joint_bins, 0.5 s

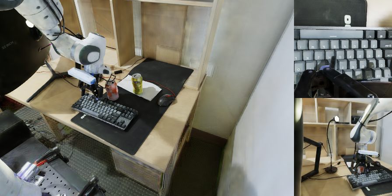R joints 12 26 6 -120 12 130 1, 466 194 59, -33 11 -94, -7 99 14, 88. Camera 83 -451 629, 64 44 -64, 56 -83 -1

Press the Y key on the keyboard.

128 133 128 132 128 129 127 255
